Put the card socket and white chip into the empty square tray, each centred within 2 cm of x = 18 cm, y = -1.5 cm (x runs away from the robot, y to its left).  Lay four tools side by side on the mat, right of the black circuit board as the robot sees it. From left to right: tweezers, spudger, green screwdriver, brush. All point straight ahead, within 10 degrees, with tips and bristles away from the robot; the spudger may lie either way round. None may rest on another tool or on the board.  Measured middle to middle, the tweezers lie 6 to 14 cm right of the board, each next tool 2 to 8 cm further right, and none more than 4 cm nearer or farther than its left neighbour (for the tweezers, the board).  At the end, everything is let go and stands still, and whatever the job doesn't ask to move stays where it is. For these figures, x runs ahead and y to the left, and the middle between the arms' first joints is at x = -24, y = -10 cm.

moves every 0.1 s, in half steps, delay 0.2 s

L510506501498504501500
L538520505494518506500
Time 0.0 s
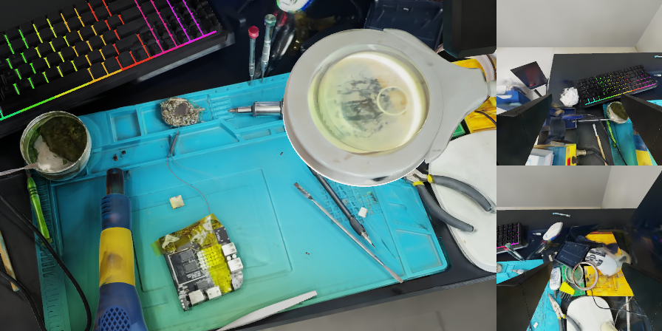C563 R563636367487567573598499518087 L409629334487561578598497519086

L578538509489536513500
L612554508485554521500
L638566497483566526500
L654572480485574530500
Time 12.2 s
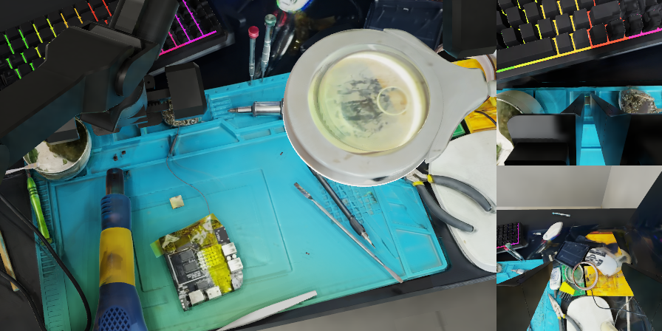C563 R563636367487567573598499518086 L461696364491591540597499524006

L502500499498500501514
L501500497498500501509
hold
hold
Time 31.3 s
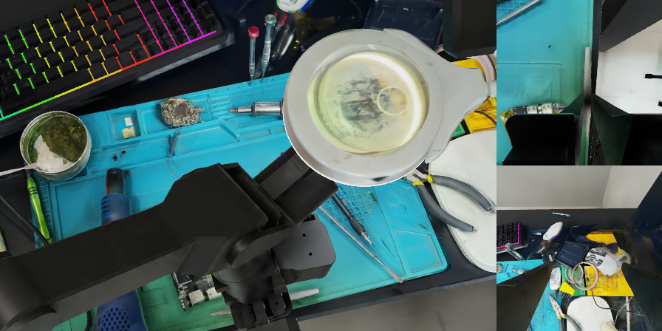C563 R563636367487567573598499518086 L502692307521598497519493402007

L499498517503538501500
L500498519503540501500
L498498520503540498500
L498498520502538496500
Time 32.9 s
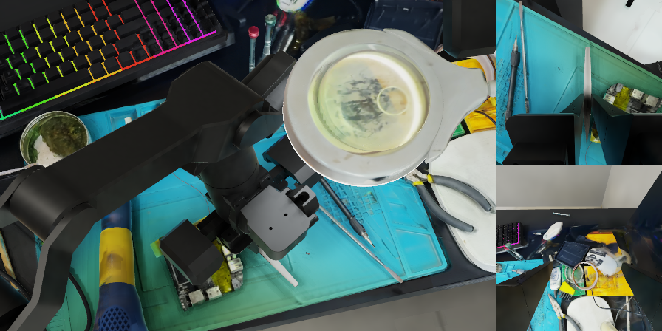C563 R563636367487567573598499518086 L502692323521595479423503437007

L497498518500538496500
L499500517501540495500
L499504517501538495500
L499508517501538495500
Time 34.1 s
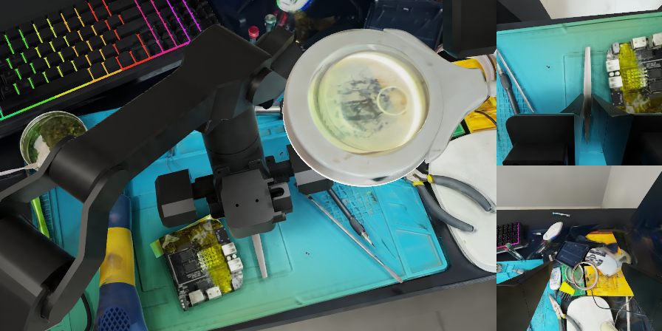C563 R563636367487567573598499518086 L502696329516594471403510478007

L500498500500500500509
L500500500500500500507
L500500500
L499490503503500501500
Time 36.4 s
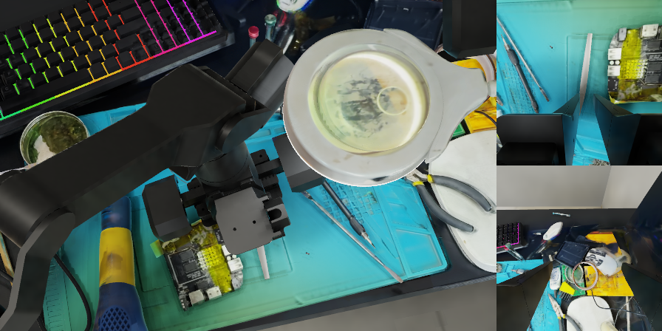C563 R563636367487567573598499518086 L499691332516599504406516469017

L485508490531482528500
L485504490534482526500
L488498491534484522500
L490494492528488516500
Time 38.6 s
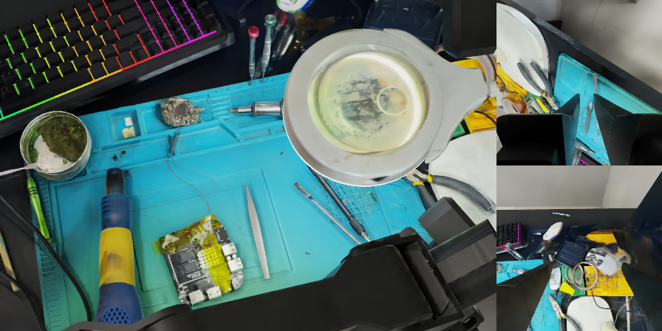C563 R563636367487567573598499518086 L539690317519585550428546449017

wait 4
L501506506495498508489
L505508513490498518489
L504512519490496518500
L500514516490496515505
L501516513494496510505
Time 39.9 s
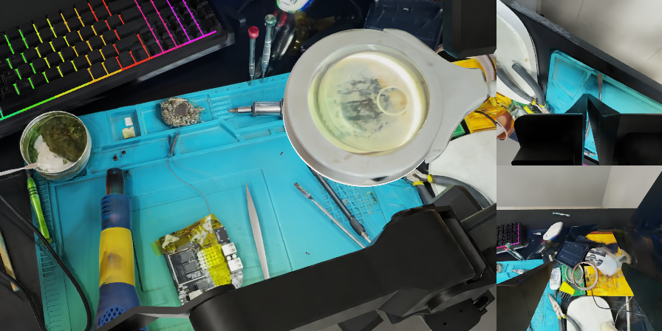C563 R563636367487567573598499518086 L540694322505590543424531443000

L485504486496514509505
L478502483497520514505
L478502483497524514505
L485502490496516509505
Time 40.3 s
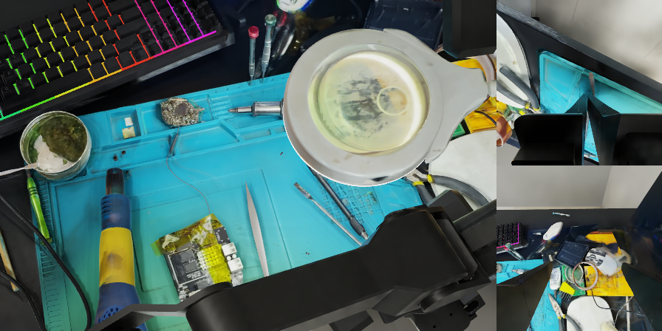C563 R563636367487567573598499518086 L538695320503591541418526449000

L488500491498514508505
L488498491499516510505
L485502490499516510505
L488502491499514510505
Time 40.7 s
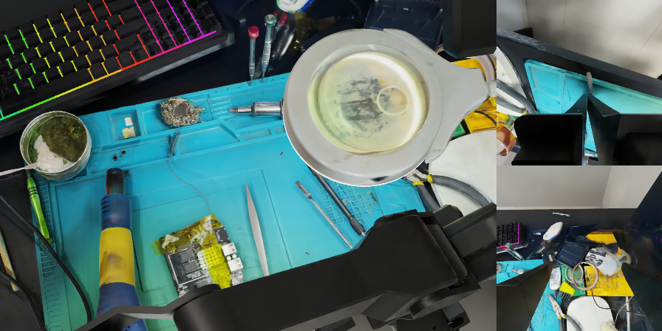C563 R563636367487567573598499518086 L535695318502592539412520457000

L488502496500512507505
L493492497499506505505
L497480499499502503505
L495476499499494505511
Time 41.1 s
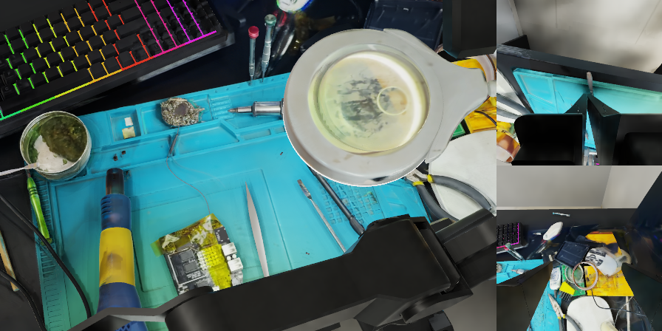C563 R563636367487567573598499518086 L533695317501592538407514467000

L491480496496492509511
L493486497498492508516
L490496494499494510509
L493496497500494507506
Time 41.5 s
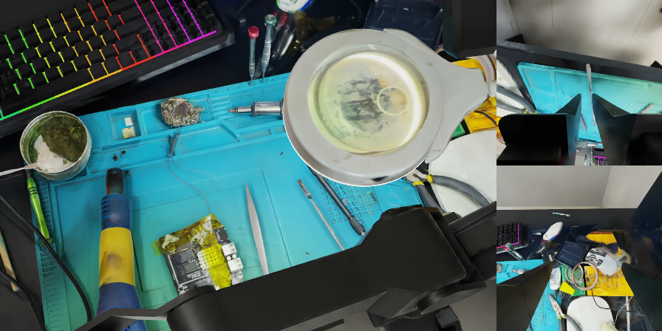C563 R563636367487567573598499518086 L532691316495593537408510463014

L491496496498494508500
L491496496498494508500
L493498497
hold
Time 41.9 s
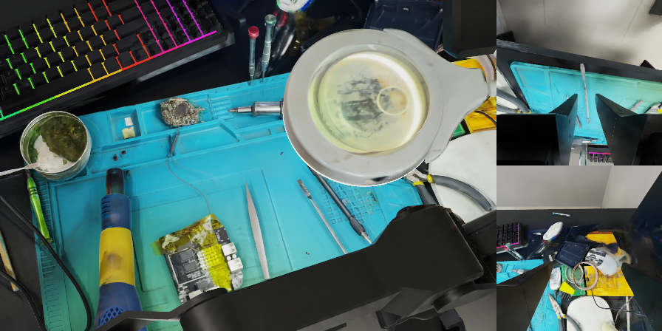C563 R563636367487567573598499518086 L530690315487593536409503459022

hold
hold
hold
hold
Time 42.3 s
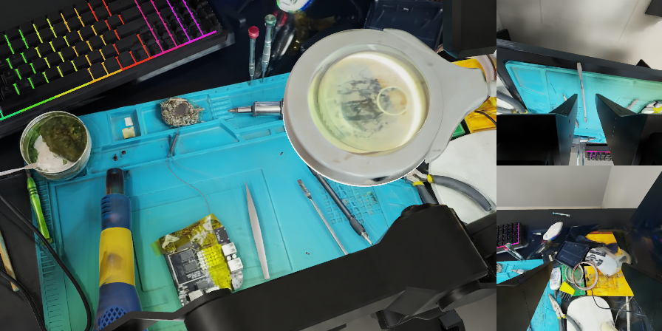C563 R563636367487567573598499518086 L530690315486592536409502459022

L501506506501498497500
L503514510501496495500
L502512508
L500510507
L500510507
L500510507
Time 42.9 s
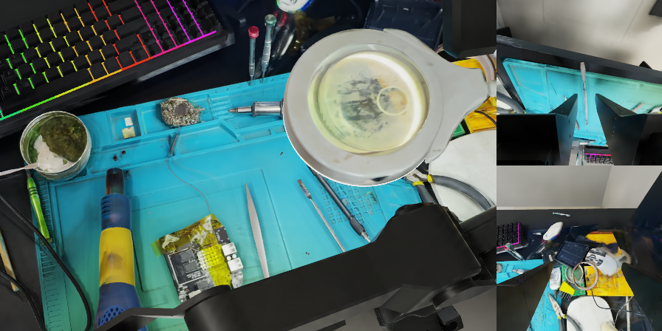C563 R563636367487567573598499518086 L530692316488592536410505457022

L500510507
L500512504502498499500
L499508503
L499508503
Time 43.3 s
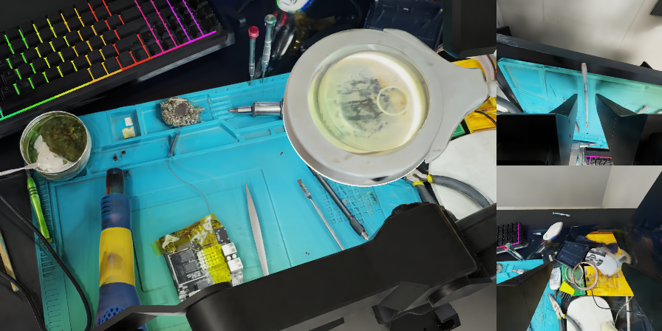C563 R563636367487567573598499518086 L530694317488592536410505457022

L500506504
L499504503500500500478
L500500500500500500478
L500500500500502500492
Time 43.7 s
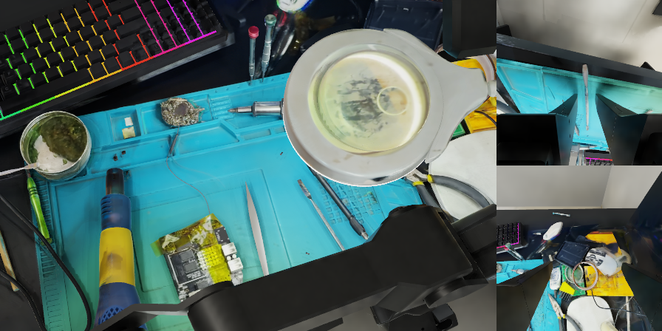C563 R563636367487567573598499518086 L530696318488592537410506456015

hold
hold
hold
L500498500501498497498
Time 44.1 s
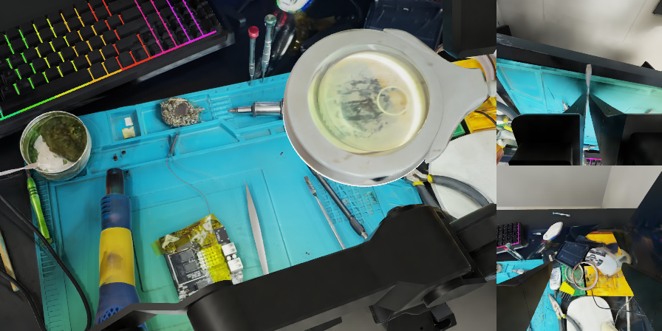C563 R563636367487567573598499518086 L530696318488592537410506457002

L500492500504498495498
L502488499505500492498
L502484499506500490498
L497482499505504492498
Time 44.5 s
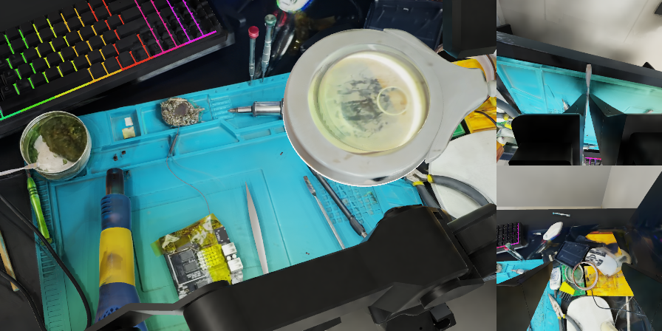C563 R563636367487567573598499518086 L530695318490592538410509457002

L490480499504508495498
L493490497502506499498
L499496498
hold
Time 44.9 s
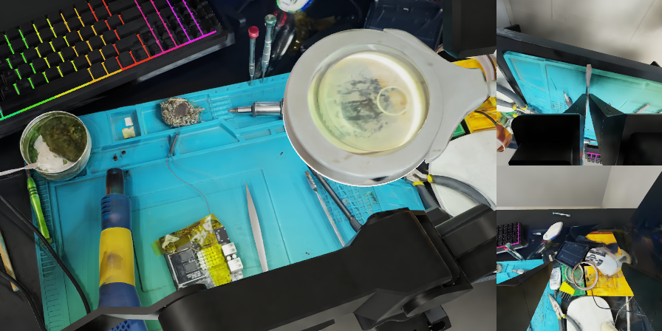C563 R563636367487567573598499518086 L529692318495591541409513460002

hold
hold
L490496499500504500498
L478492499499508503498
L472494500499508505498
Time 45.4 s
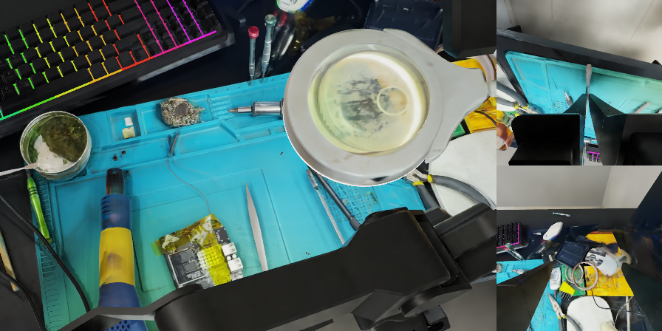C563 R563636367487567573598499518086 L529691317496591541409513460002

L472498503500508507498
L472498503499508505498
L474498504499508505498
L473500505499508505498
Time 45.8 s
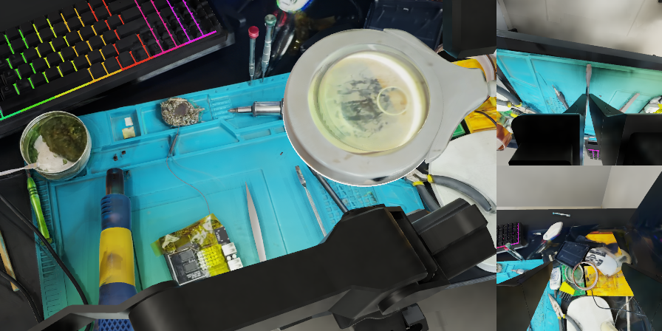C563 R563636367487567573598499518086 L523690318495591540406510466002

L473500505499506503498
L473502505499506503498
L474504506498506504498
L475504508498506504498
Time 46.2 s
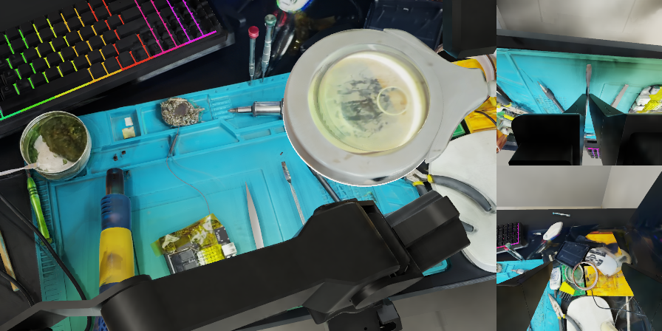C563 R563636367487567573598499518086 L518690319494592540405507470002

L476504507498506504498
L483502503
L486506504499504503498
L484506505497506502498
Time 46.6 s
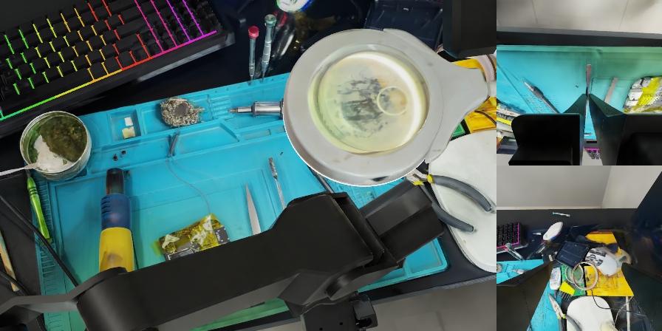C563 R563636367487567573598499518086 L513691320494592538403504474002

L484508505497504502498
L491504505
L496508500
L497510499500502500498
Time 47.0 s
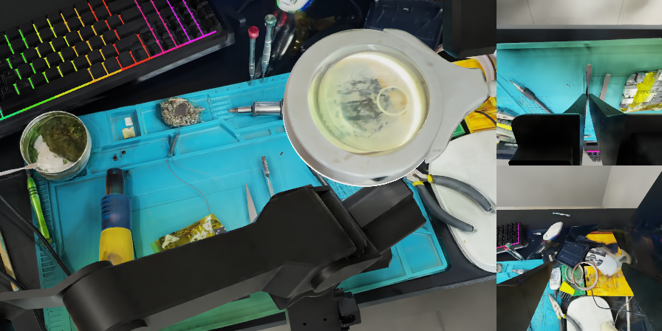C563 R563636367487567573598499518086 L511692321494593537403503477002

L496514500
L498510501
L498510501
L498510501
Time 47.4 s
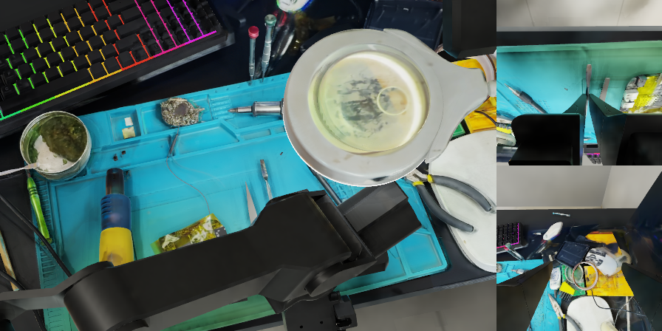C563 R563636367487567573598499518086 L510694321494593537403503477002

L500510500497502499498
L499506498
hold
L498500501500498500514
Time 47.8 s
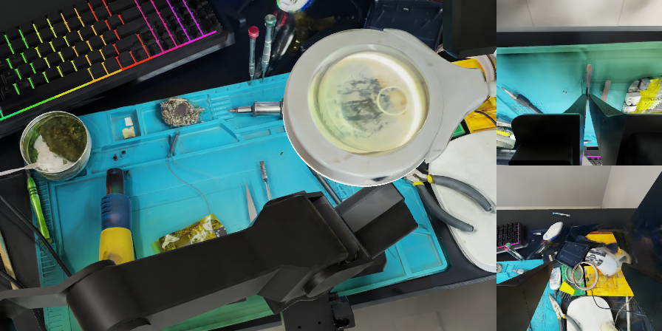C563 R563636367487567573598499518086 L510695321495593536402503478002

L500500500500500500509
L500498500500500500508
L500500500500500500495
L501492497
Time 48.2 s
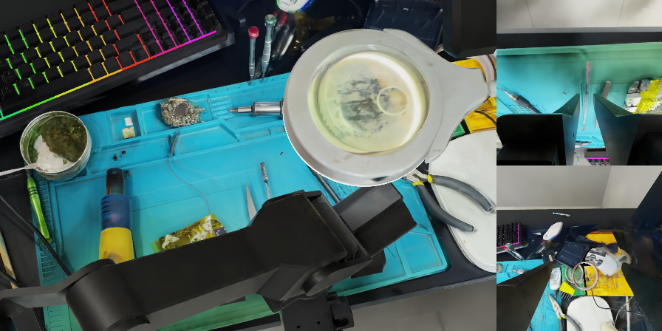C563 R563636367487567573598499518086 L510695321495593536402503478008

L499486494
L501482495504506500500
L501486495504514500500
L502492496504518500500
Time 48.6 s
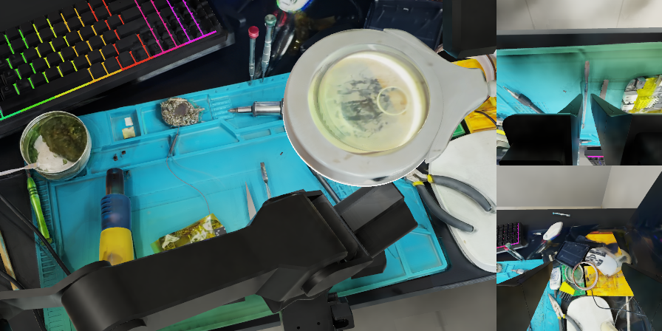C563 R563636367487567573598499518086 L510694320495593536402503479010

L500500500505520501500
L500502500504512500500
hold
hold
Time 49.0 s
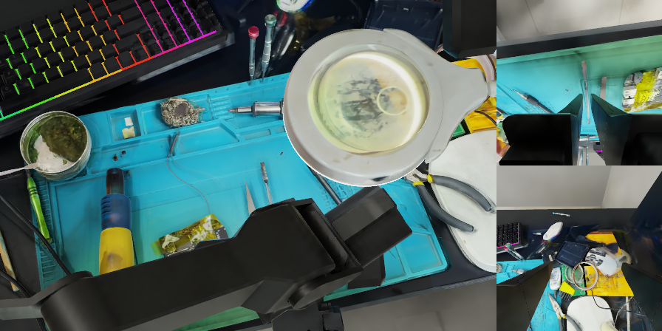C563 R563636367487567573598499518086 L511692319500592540400504492010

hold
hold
L486498511499498503500
L447492536499494510500
L396484564498486515500
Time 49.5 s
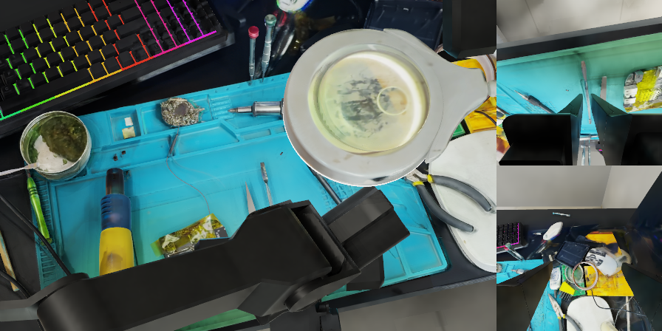C563 R563636367487567573598499518086 L510692320500592540400504491010

L349476579494482522500
L316474578490478527500
L301470561488478526500
L304472538484478524500
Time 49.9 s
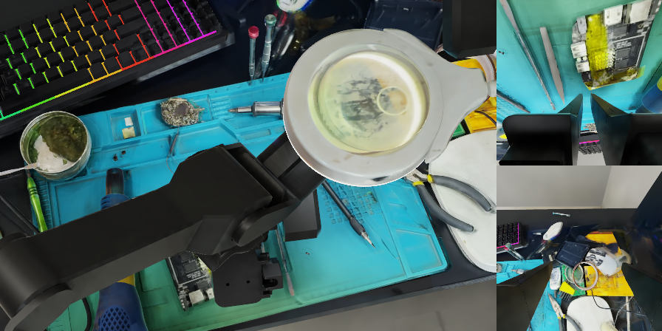C563 R563636367487567573598499518086 L483688334483592535403490480010

L325474516484482519500
L364480502486486515500
L416488496492492510500
L468494498
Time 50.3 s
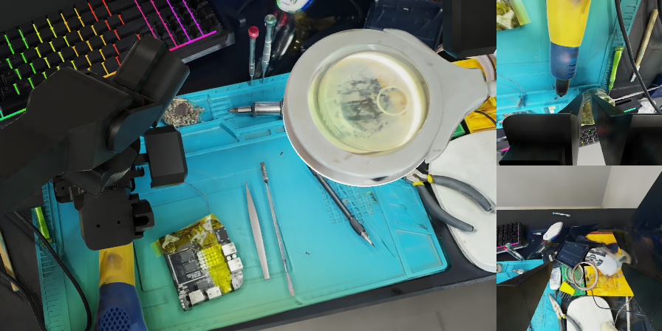C563 R563636367487567573598499518086 L451683339468592524408476470010

L495500499
hold
hold
hold
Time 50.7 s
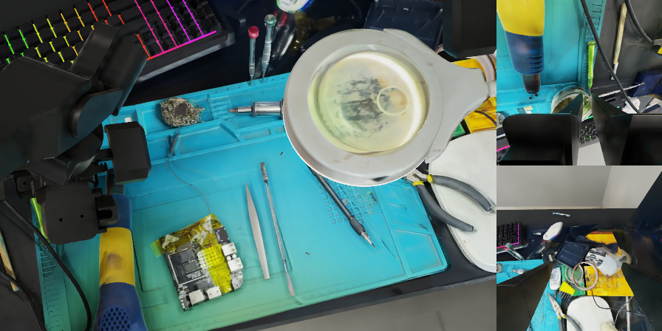C563 R563636367487567573598499518086 L444682338465591520409472468010

hold
L497508502499498498507
L488518503496496498507
L483524503495496496500
L488522503495498496500
L488524503496498498500
